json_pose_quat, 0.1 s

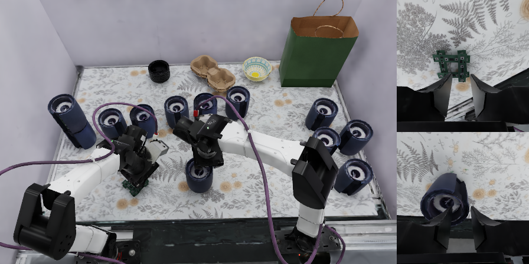R 228 -21 121, 34 0 -94, 6 -100 2, 33. L 220 211 54, 19 -16 -97, -73 -68 -3, 35. Camera -178 11 952, 54 -1 -84, -6 -100 -3
{"right": {"position": [0.228, -0.021, 0.121], "rotation": [0.007, 0.985, 0.031, 0.172], "gripper": 0.033}, "left": {"position": [0.220, 0.211, 0.054], "rotation": [0.037, 0.909, -0.398, 0.120], "gripper": 0.035}}

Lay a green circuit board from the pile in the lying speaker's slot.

{"right": {"position": [0.226, -0.025, 0.114], "rotation": [0.021, 0.986, 0.034, 0.164], "gripper": 0.035}}
